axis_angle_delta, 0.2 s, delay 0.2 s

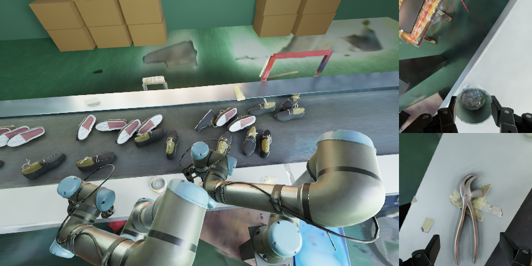R 314 -14 81, 0 1 -100, 87 49 0, 88. L 204 471 82, 0 -1 -100, 82 57 0, 52. Camera -69 3 978, 63 -2 -78, -8 -100 -3

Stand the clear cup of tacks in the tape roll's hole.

right position: 0.0 0.0 0.0; rotation: -0.34 0.45 0.83 0.1
left position: 5.6 -4.6 0.4; rotation: 0.02 -0.01 -1.00 17.6; gripper: 1.2
